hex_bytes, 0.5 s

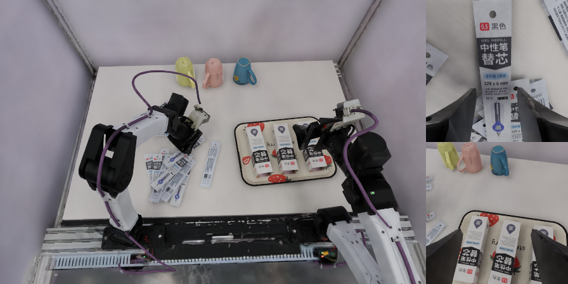R 266 626 380, -33 16 93, 94 8 32, 83. L -116 876 431, 32 94 16, 66 -10 -74, 46. Camera 907, -1 89 46, 100 1 0

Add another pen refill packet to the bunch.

8008008008008008000008028007FE8008008006E8
